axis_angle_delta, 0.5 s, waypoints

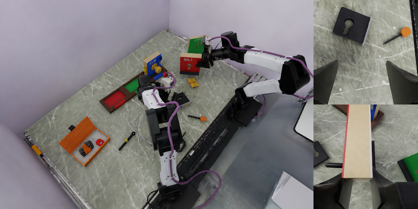R 301 -282 156, 79 44 -42, 53 -84 11, 30. L 268 -18 92, -23 -79 -57, -96 9 27, 89. Camera -47 446 939, 36 -41 -84, -75 -67 0

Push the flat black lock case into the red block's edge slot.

right position: -0.2 -1.3 -0.6; rotation: -0.39 0.50 -0.77 3.0; gripper: 0.0
left position: -0.1 -2.4 -2.3; rotation: 0.76 0.32 0.57 27.7; gripper: 9.0
